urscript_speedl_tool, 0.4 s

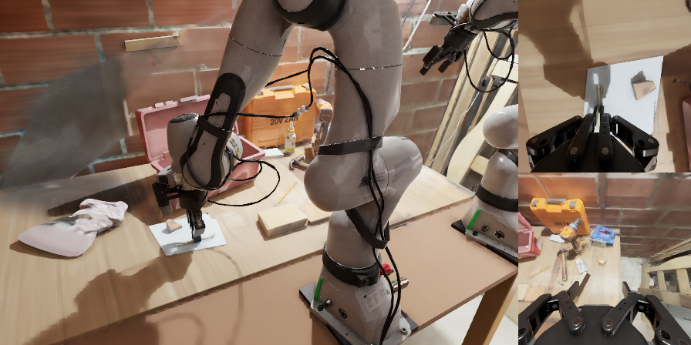R 580 249 1171, -23 87 43, 89 1 46, 90. L -175 615 756, 0 100 -1, -41 1 91, 9. Camera 633, 0 48 88, 100 0 0

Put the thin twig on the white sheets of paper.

speedl(in_tool([0.000, 0.000, 0.000, 0.00, 0.00, 0.00]), a=5) # right
rq_move(0) # right
speedl(in_tool([0.001, -0.001, -0.005, 0.00, 0.00, 0.00]), a=5) # left
rq_move(190) # left
